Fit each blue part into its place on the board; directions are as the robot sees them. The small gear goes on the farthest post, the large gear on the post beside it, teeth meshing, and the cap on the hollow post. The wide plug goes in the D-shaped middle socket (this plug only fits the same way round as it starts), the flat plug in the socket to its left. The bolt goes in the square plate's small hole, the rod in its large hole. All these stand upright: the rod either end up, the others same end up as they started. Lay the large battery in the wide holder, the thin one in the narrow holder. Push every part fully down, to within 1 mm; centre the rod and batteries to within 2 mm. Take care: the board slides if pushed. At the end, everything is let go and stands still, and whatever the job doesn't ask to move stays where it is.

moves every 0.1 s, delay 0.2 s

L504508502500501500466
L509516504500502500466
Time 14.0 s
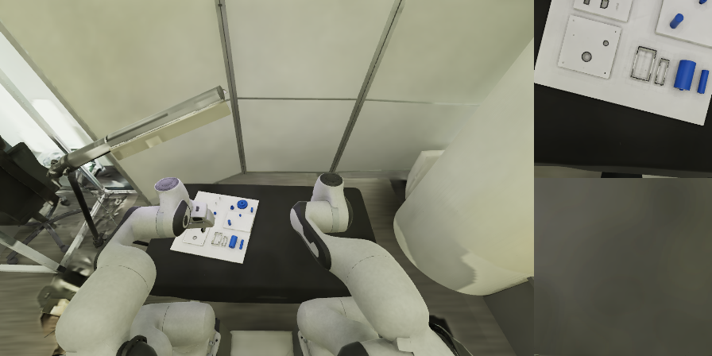C549 R552703360500600501600500506078e559617244 L427704353501600498600499507079e434618239

L517531507500505500481
L524545508499507500500
L531559510499508500509
L534567511498509499500
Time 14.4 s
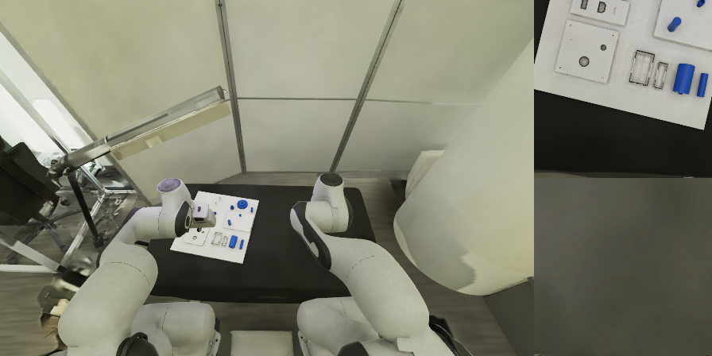C549 R552703360500600501600500506077e559617244 L430708355500600500600500504045e434616243

L536570512498509499500
L537572513498508499500
L537571514498508499500
L537571514498508499500
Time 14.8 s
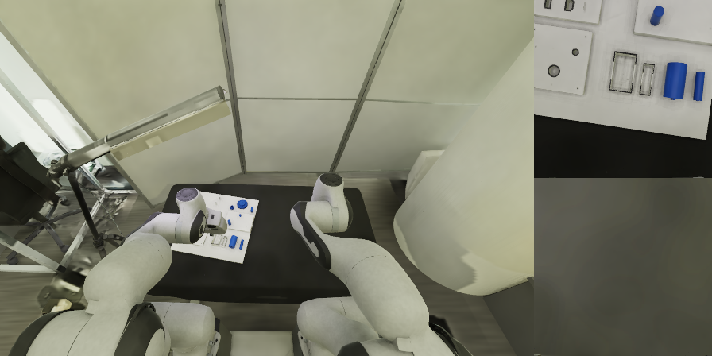C549 R552703360500600501600500506077e559617244 L439725359499600501600501495045e433612258

L534567513498507499500
L532562513498506499500
L526550512497505499500
L521540512498504500500
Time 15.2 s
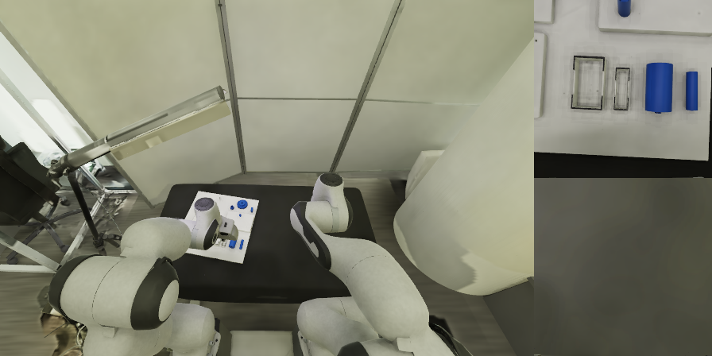C549 R552703360500600501600500506077e559617244 L448743362500600502599501486045e435611278

L514527509
L509516507
L505509504
L504505502
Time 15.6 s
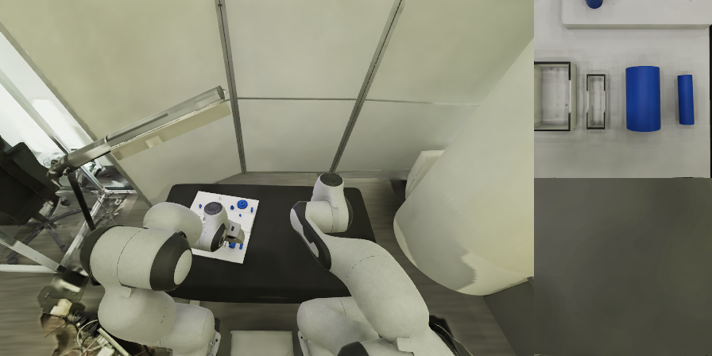C549 R552703360500600501600500506077e559617244 L452752365500600500598500482045e437613291

L503504501
L503504500
L503504500
L503503500
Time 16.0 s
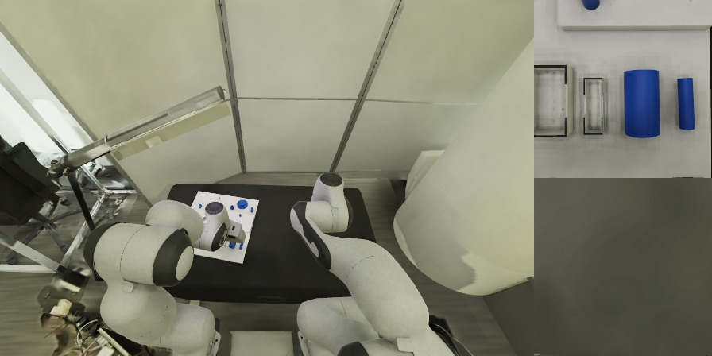C549 R552703360500600501600500506077e559617244 L452752365500600500598500482045e437613293

L502502501
hold
hold
hold
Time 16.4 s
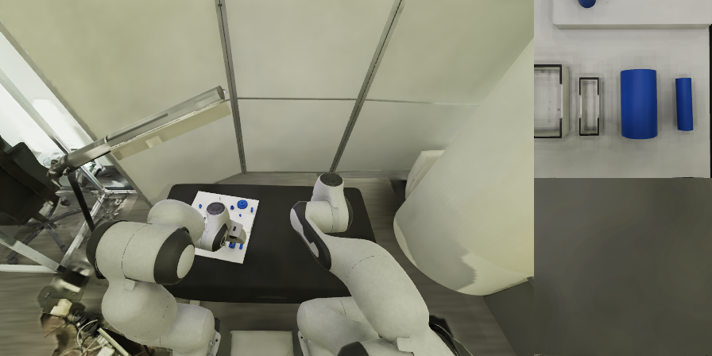C549 R552703360500600501600500506077e559617244 L453753365500600500598500482045e437614295

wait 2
L502506504
L506512509500499500500
L510523516
L513531520
L513530519499499499500
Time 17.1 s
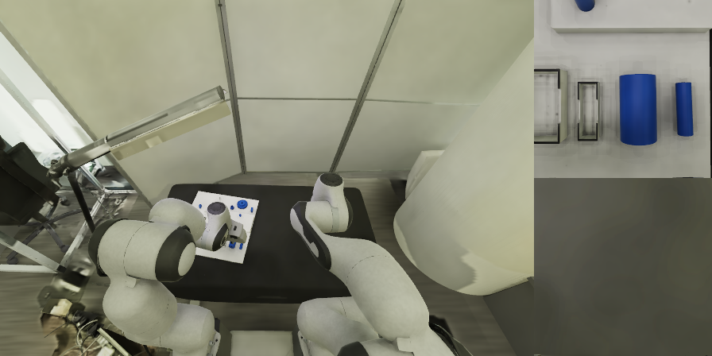C549 R552703360500600501600500506077e559617244 L454755367500600501598500483045e438615298

L510532516
L506529512
L503526510
L501521508
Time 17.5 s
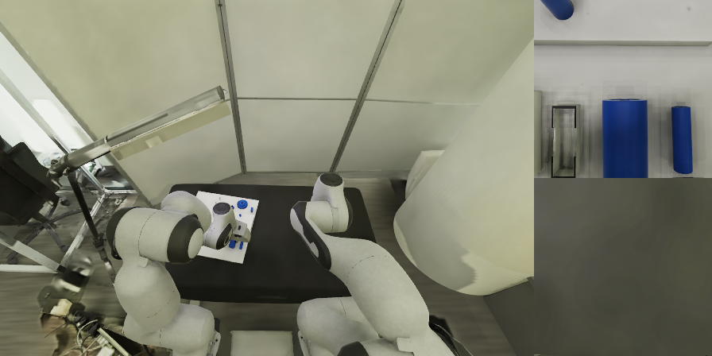C549 R552703360500600501600500506077e559617244 L458763371501600500599499483045e439619308

L500517507
L499514506
L499512505
L498511504
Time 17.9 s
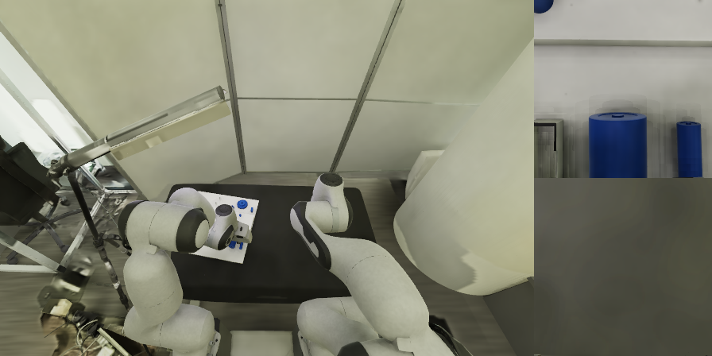C549 R552703360500600501600500506077e559617244 L459768372501600499599499483045e440623315

L498511503
L497510503
L497507503
L497504503
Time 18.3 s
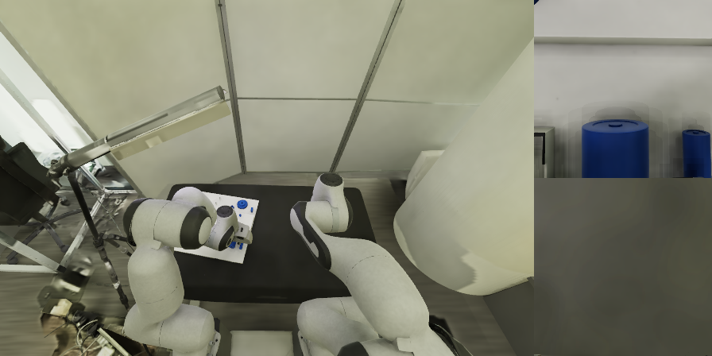C549 R552703360500600501600500506077e559617244 L459771373501600499599499483045e441625317

L497502503
L498501502
L498501502
hold
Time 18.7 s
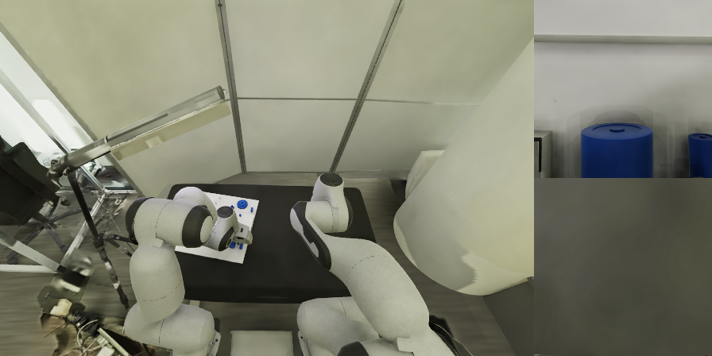C549 R552703360500600501600500506077e559617244 L459772373501600499599499483045e441625319

hold
hold
hold
hold
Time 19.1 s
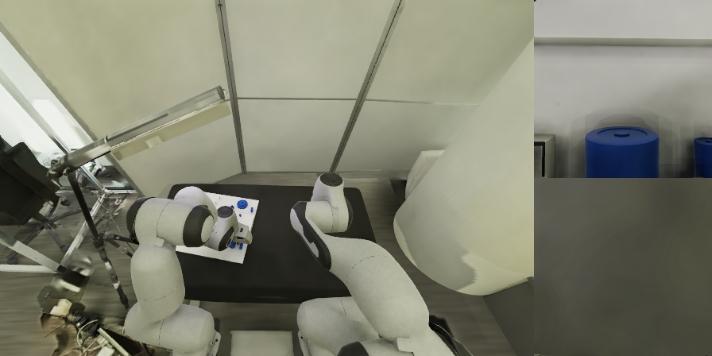C549 R552703360500600501600500506077e559617244 L458773374500600500599499483045e441626319

L500499499500500500468
L500499499500500500468
L500499499500500500481
L500499499500500500481
L500499499500500500481
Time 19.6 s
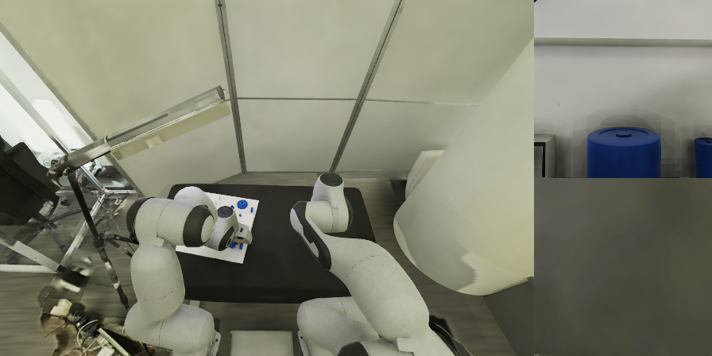C549 R552703360500600501600500506077e559617244 L459773374500600500599499483032e441625318

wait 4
L500490499
L500481500
L493467501497500500490
L486455501495500501490
L472460503493500500490
L460469506493501500490
L461482505493501499490
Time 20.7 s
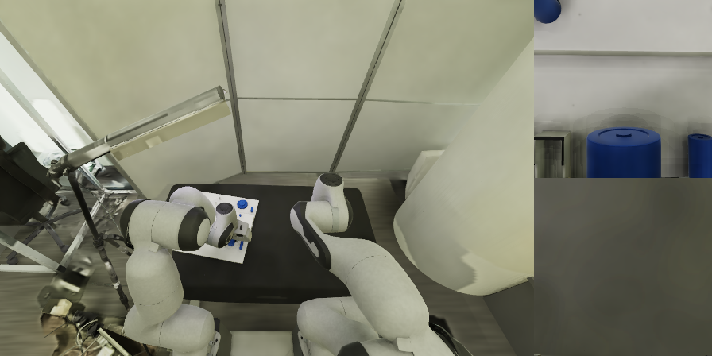C549 R552703360500600501600500506077e559617244 L456765375499600497599501484032e439622314

L462493504493501499490
L467499504494501498490
L471501505495502498490
L479501505496502498490
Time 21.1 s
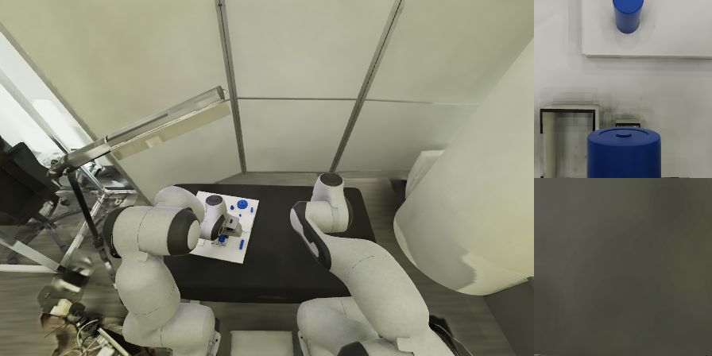C549 R552703360500600501600500506077e559617244 L444761376498600493599501484032e435620310

L485506504496501498490
L490510504497501498490
L492513503497501498490
L493512503497501498490
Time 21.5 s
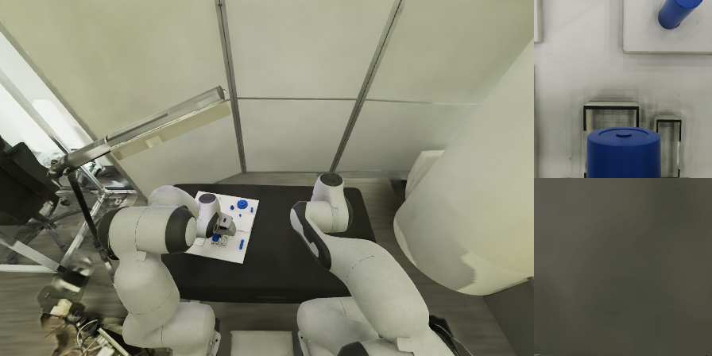C549 R552703360500600501600500506077e559617244 L438761377498600492599501483032e433620310

L495512504498501498490
L496512504
L497509504
L498509504
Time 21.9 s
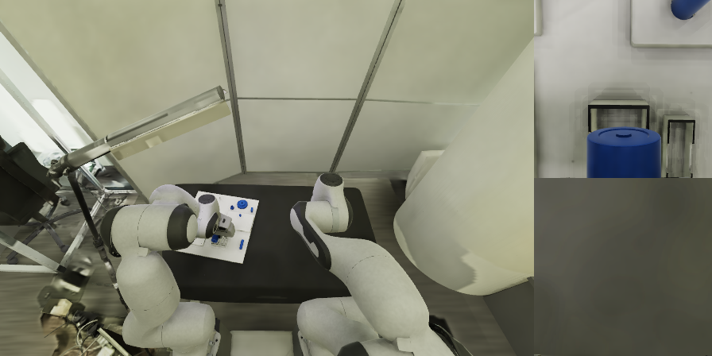C549 R552703360500600501600500506077e559617244 L437764377498599490599500483032e433621313

L498508504
L498508504
L497507504
L497507504
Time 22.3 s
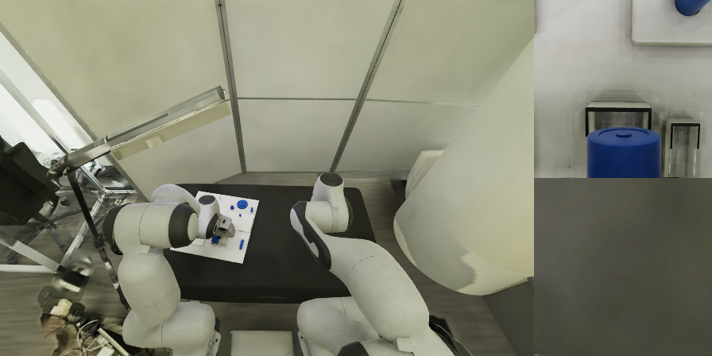C549 R552703360500600501600500506077e559617244 L437766377498599490599500483032e433622314

L497506504
L497505504
L498504504
L498504504
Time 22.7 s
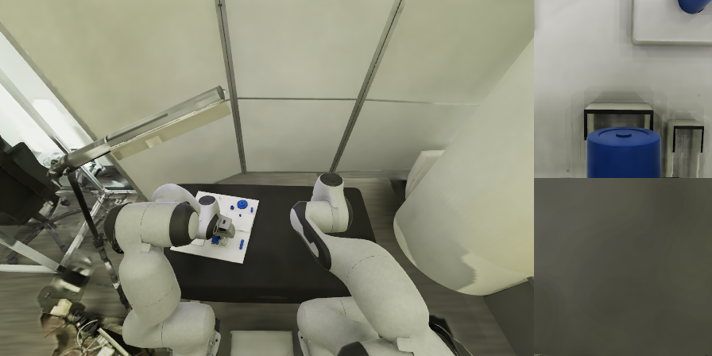C549 R552703360500600501600500506077e559617244 L437767377498599490599500484032e433623315

L498503503
L498503502
hold
hold
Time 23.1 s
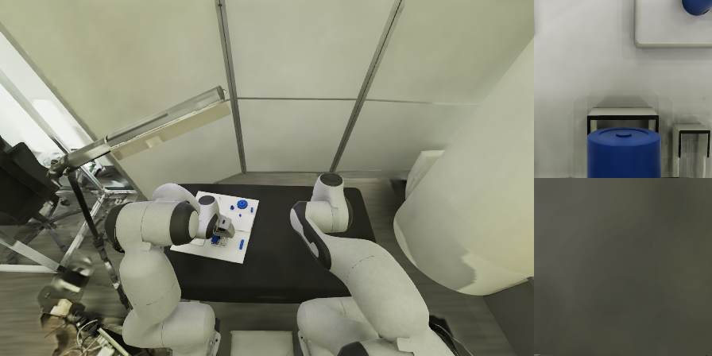C549 R552703360500600501600500506077e559617244 L436768378499599490598499482032e432623316

L502499500
L503499499
L503499499
L502499499
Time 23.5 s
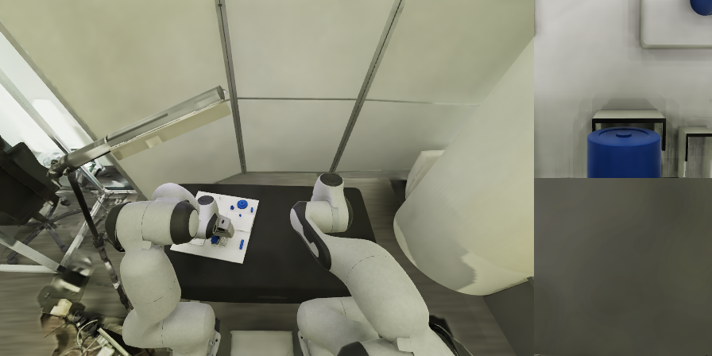C549 R552703360500600501600500506077e559617244 L436768378499599489598499482032e432624317

hold
hold
hold
hold
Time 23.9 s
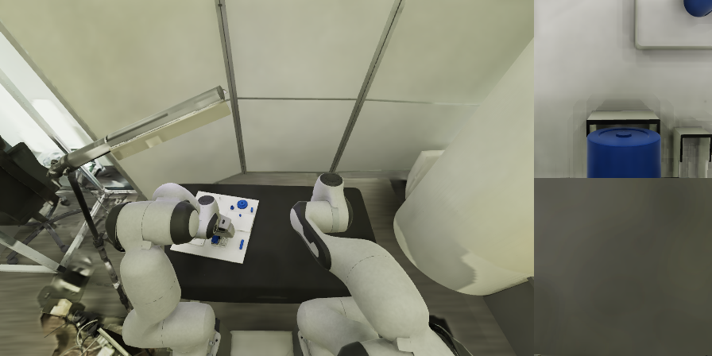C549 R552703360500600501600500506077e559617244 L437768378500599490598498482032e432624317

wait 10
L500500500
L501501501
L501502502
L501503504
L501504503501500500490
L501505503503500500490
L501506502504500500490
L500508500504500500490
L500509499505500500490
L500509499505500500490
L499510499505500500490
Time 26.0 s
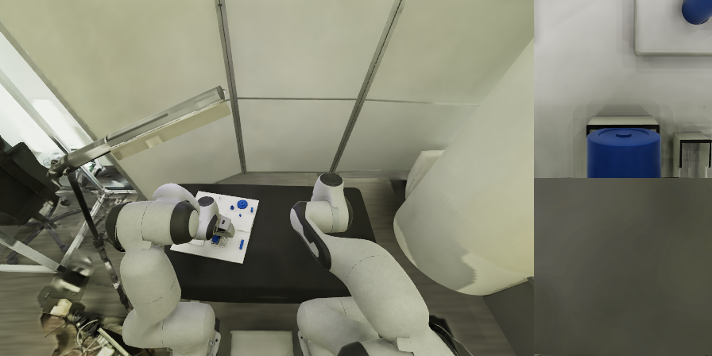C549 R552703360500600501600500506077e559617244 L437768379500600494598499482032e432624317

L499510499505500500490
L498509499503500500490
L498507499
L498506500
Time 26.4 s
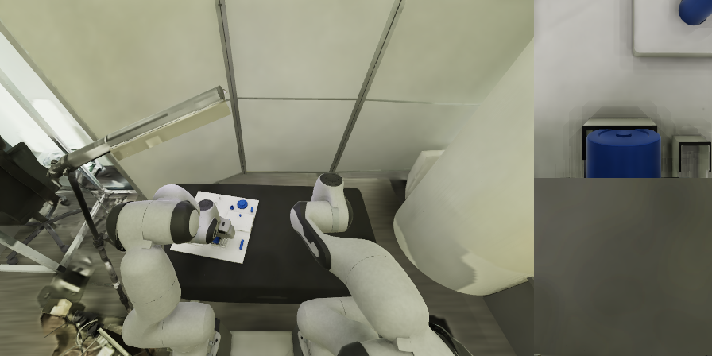C549 R552703360500600501600500506077e559617244 L437769378501600499598499483032e432624317

L498505500
L498505500
L498505500
L498505500
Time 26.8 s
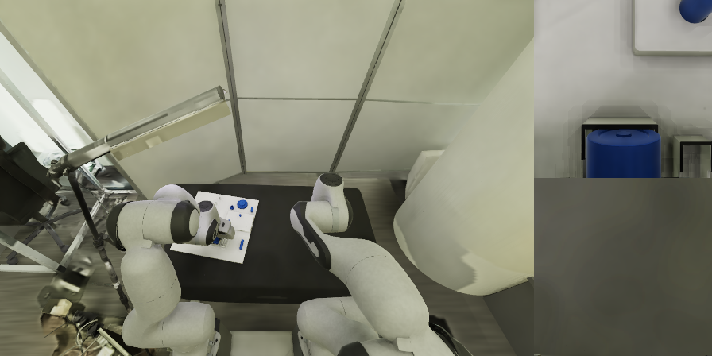C549 R552703360500600501600500506077e559617244 L437770378501600499598499483032e432624318

L499503500
hold
hold
hold
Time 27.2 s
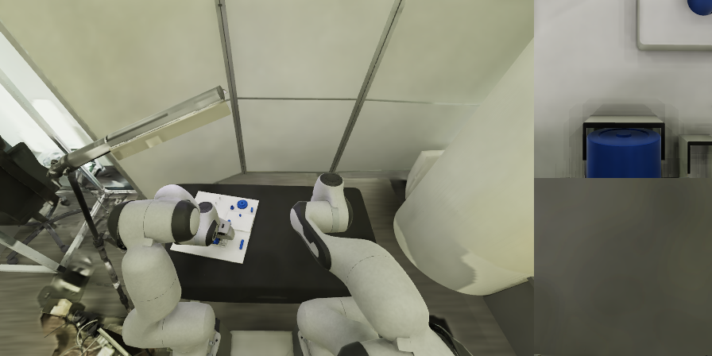C549 R552703360500600501600500506077e559617244 L437771378501600499599499483032e432625319

hold
hold
hold
hold
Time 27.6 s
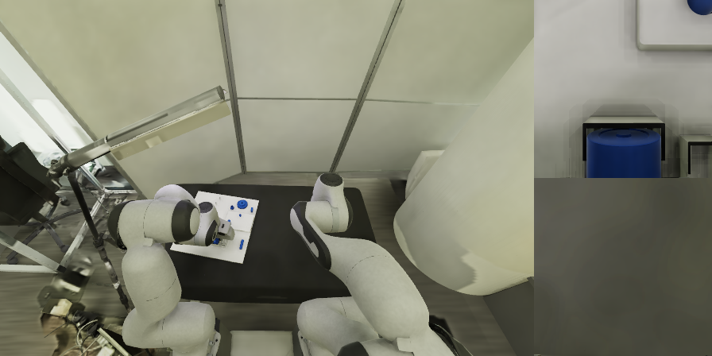C549 R552703360500600501600500506077e559617244 L437771378501600499598499482032e432625319

hold
hold
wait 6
L500500499500500500514
L500500498
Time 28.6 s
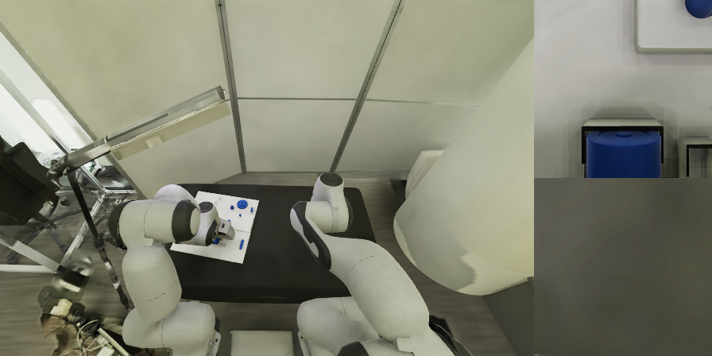C549 R552703360500600501600500506077e559617244 L437771378501600500598499482032e432625319

L500499498500500500509
L500498498
L500489498
L500480498500500500505
